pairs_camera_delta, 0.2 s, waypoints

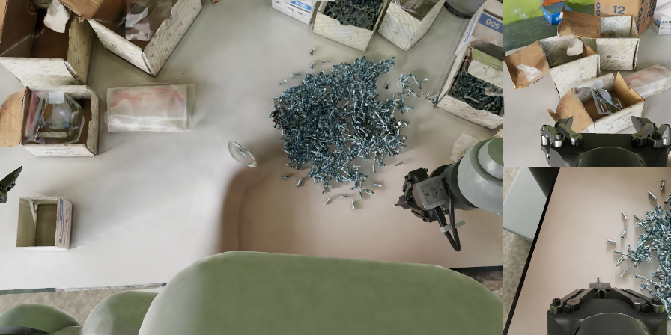R 286 69 965, -13 21 97, -35 -92 15, 2. L -453 -16 902, 33 -57 75, 90 43 -7, 89. Camera 1021, 0 -22 -98

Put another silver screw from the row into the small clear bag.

R: position x=-45 y=-1 z=-19 rotation rx=+2.8 ry=-1.3 rz=-18.2 grip=-2
